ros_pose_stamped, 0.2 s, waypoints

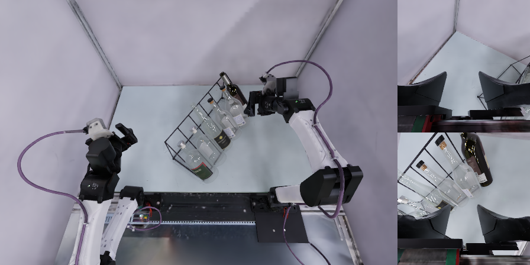R 364 -213 232, 65 39 -65, 31 -92 -23, 71. L 217 343 264, 92 30 -25, 36 -90 25, 86. Camera -121 11 856, 51 3 -86, 1 -100 -2
right_pose: {position: {x: 0.3640, y: -0.2131, z: 0.2325}, orientation: {x: -0.903, y: -0.102, z: -0.381, w: 0.172}}
right_gripper: {position: 0.0710}
left_pose: {position: {x: 0.2173, y: 0.3428, z: 0.2643}, orientation: {x: -0.757, y: -0.226, z: -0.613, w: 0.017}}
left_gripper: {position: 0.0862}

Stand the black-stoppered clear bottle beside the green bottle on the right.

right_pose: {position: {x: 0.4043, y: -0.1831, z: 0.2454}, orientation: {x: -0.875, y: -0.237, z: -0.383, w: 0.177}}
right_gripper: {position: 0.0682}
left_pose: {position: {x: 0.2174, y: 0.3428, z: 0.2643}, orientation: {x: -0.757, y: -0.226, z: -0.613, w: 0.017}}
